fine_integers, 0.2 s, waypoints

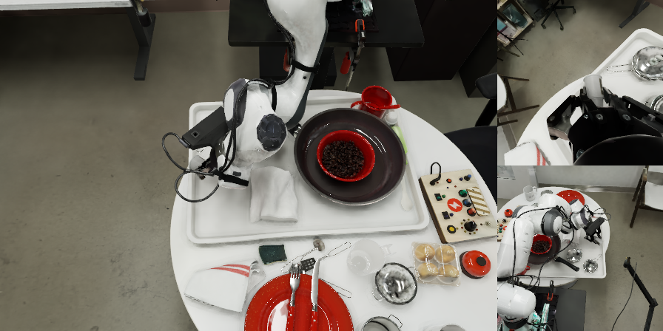R 566 -380 82, -21 -51 -83, -74 64 -20, 42. Camera 1022 -256 980, -46 0 -89, 1 100 -1
56550,-38047,8243,10402,-24568,5594,4164

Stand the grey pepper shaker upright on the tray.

55635,-36658,9248,10355,-24936,5279,137
